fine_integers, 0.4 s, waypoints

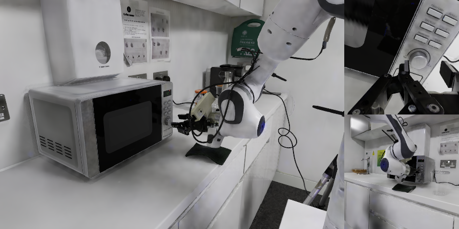R 589 -156 103, 99 -7 -15, -1 -93 37, 50. Camera 96 588 395, 55 -79 -29, -82 -57 0
58938,-15616,10291,21533,3434,18271,5000

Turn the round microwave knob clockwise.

62636,-15748,9010,21661,3568,18218,4063
